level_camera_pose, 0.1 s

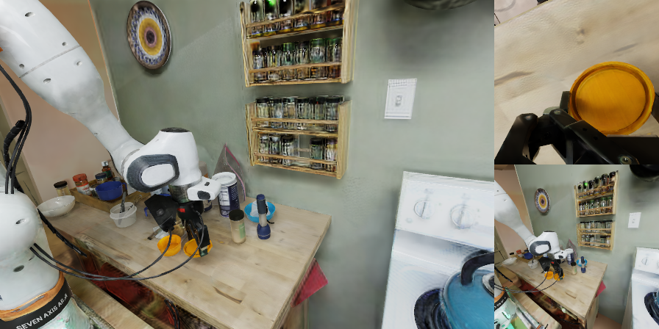R -180 468 591, 1 100 1, -55 0 83, 80. Camera 540, -3 36 93, 100 8 0
R455617398501600501445500583080

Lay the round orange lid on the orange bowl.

R446615403500600500438500579040
